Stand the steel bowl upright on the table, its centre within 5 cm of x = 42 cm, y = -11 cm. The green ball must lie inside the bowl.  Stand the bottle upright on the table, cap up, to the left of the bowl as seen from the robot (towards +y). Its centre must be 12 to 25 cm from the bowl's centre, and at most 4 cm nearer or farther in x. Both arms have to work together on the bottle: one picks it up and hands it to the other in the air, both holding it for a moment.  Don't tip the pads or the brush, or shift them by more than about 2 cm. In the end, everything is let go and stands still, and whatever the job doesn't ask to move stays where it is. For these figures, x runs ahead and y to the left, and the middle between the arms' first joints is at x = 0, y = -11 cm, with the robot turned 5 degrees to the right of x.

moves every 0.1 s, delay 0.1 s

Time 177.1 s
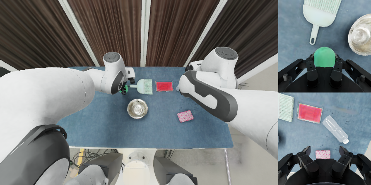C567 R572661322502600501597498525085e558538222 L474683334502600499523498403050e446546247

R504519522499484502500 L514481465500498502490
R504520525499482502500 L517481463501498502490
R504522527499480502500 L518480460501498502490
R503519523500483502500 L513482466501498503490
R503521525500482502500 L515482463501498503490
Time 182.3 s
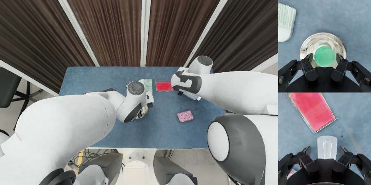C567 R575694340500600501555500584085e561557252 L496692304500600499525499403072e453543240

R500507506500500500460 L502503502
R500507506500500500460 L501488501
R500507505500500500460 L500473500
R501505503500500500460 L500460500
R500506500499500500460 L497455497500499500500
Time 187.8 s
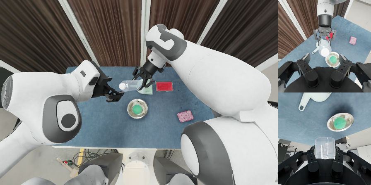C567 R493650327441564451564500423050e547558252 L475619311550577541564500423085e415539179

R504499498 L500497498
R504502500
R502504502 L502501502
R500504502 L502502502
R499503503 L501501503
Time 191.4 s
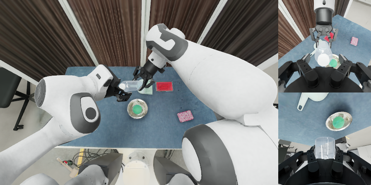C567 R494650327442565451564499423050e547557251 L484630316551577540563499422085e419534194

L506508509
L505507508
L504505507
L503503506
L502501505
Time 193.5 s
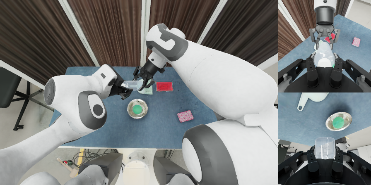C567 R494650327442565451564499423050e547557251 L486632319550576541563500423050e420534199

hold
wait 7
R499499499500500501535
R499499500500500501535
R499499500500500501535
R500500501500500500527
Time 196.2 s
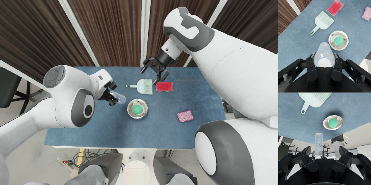C567 R509638332440564452563501423085e553556251 L464648309523596517562499422050e428533197

R521507510 L472525493488498516490
R522506509 L471527493487498517490
R518506509 L478522496489498514490
R517506509 L484525500493498510490
R515507509 L489526502496498507490
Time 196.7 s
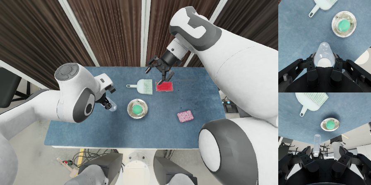C567 R515638332440564452563501423085e555556251 L454656304507600503563498422050e431533202

R514507509 L491527502497498506490
R513507509 L492525503499499505490
R512506509 L493521503500499504490
R510506509 L494517503500499504490
R511506509 L495513503501499504490
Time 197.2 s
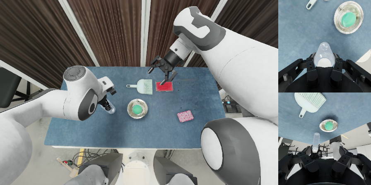C567 R519638332440564452563501423085e556556251 L451665304504600498563496422050e433533210

R512506509 L496510503501499503490
R513507509 L497509503502498503490
R514507509 L497509502502498503490
R515507509 L497510502502499503490
R512506509 L497509501501499503490
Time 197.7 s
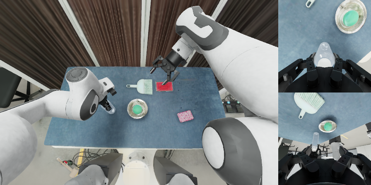C567 R522638331440564452563501423085e557556251 L451667304503600498563497422050e433533213

R509506510 L497507501501499503490
R506506510 L497506501501499503490
R505507509 L497504501502499503490
R505507509 L497504502502499503490
R505507509 L498503500
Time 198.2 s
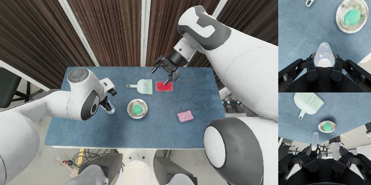C567 R523638332440564452563501423085e558557252 L450668304502600499563498422050e434533214

R503507509 L499503499
R502506508 L499502499
R500505506
R499502503
hold
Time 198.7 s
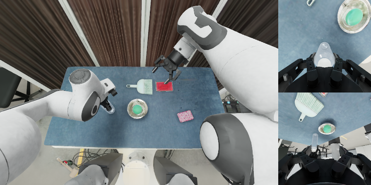C567 R524640334442565451564500423085e557559254 L450669304501600499564499423050e434533214

R499498499
R500497498
R501498498
R501498498
R501498498
R500498498
R500498498
R500498498
R500498498 L499500499500500500536
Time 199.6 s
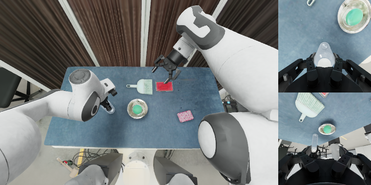C567 R524640334442565451564500424085e557559254 L450669304500600500564499423050e434533214

R500498498 L499499499500500500536
R500499498 L499499499500500500536
R500500498 L500499500500500500527
R500501498 L502478502500500499515
R500501498 L503458503
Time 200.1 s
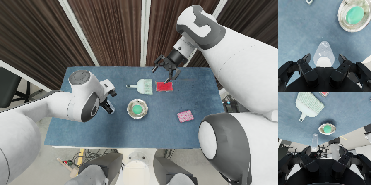C567 R524640334442565451564500424085e557559254 L449670304500600499564499423085e434533212

L503434502
L502415501
L502428499
L502439497
L502452495
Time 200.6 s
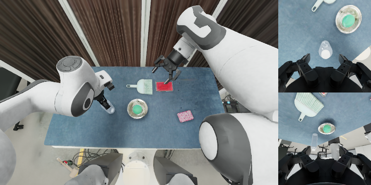C567 R524640333442565451564500423085e557559253 L450649305500600500564500423085e432533202

L502458495
L502457497
L503466498
L503474498
L503483496
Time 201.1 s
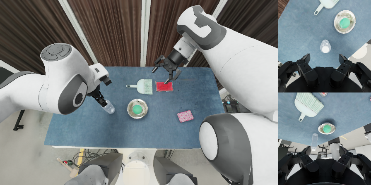C567 R524640334442565451564500423085e557559253 L449639305500600501564500423085e431533195

L502488495
L502490495
L502489496
L503490497
L503491498
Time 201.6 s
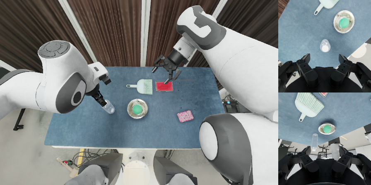C567 R524640334442565451564500423085e557559253 L449637305500600499564500423085e431533194

L503495498
L503498498
L503501499
L504502499
L504503499
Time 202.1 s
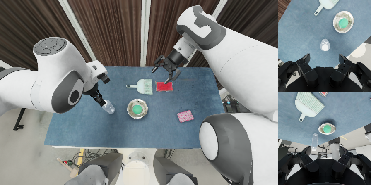C567 R524640334442565451564500423085e557559253 L449635304500600500564500423085e430533192

L503503499
L502503500
L500503500
L500503500
L500503500
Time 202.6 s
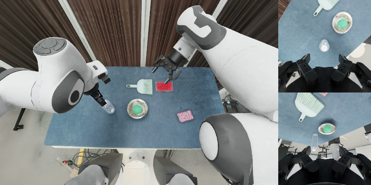C567 R524640334442565451564500423085e557559253 L450635304501600499564499423085e430533193

L500502500
L500502501
hold
hold
hold
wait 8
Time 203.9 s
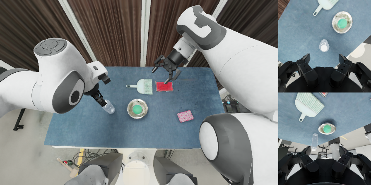C567 R524640334442565451564500423085e557559253 L450636304501600499564499423085e430533193

hold
hold
hold
hold
hold
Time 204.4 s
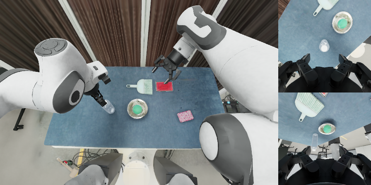C567 R524640334442565451564500423085e557559253 L450636304501600499564499423085e430533193

done
